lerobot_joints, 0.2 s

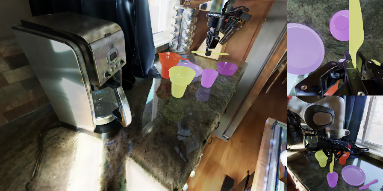R joints -21 -7 1 -130 1 123 -52, 468 -168 187, -1 2 -100, -51 86 3, 16. Camera 270 537 428, 52 -60 -61, -75 -66 1
{"j1.pos": -21.4, "j2.pos": -6.7, "j3.pos": 1.2, "j4.pos": -129.5, "j5.pos": 1.4, "j6.pos": 122.6, "j7.pos": -52.0, "grip.pos": 18}

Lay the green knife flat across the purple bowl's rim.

{"j1.pos": -24.1, "j2.pos": -5.1, "j3.pos": -1.0, "j4.pos": -130.0, "j5.pos": 0.2, "j6.pos": 125.8, "j7.pos": -46.2, "grip.pos": 0}
